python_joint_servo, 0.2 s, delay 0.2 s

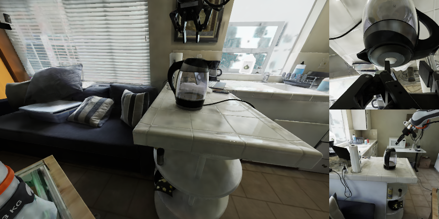R joints -23 -18 6 -124 23 136 -37, 573 -121 307, 57 9 -82, -15 99 1, 46. Camera 116 -319 228, 75 51 -43, 57 -82 3
arm.servo_j([-0.404, -0.316, 0.111, -2.164, 0.393, 2.365, -0.644])
arm.gripper.move(0.046)

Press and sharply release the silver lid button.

arm.servo_j([-0.410, -0.289, 0.113, -2.126, 0.378, 2.353, -0.639])
